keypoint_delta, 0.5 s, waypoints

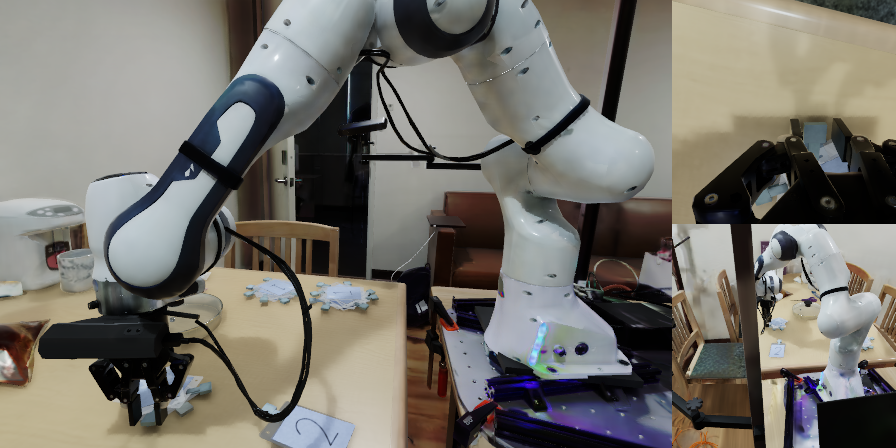R -271 387 420, 2 100 -6, -100 2 -2, 33. Camera 417, 0 23 97, 100 -1 0

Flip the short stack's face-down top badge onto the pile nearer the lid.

R501500500467500500533499501
